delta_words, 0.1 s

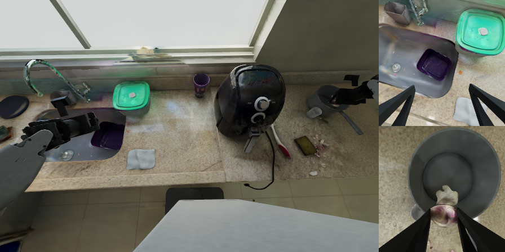R 770 625 423, 11 96 26, 99 -8 -14, 42. L -409 523 242, -18 82 55, 95 0 31, 89. Base. Head 0 65. Camera 736, 1 91 41, 100 -1 0

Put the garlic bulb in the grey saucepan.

R right 28 down 2 away 18 cw 11 tipright 1 close 6 L right 0 tipaway 0 B500500500
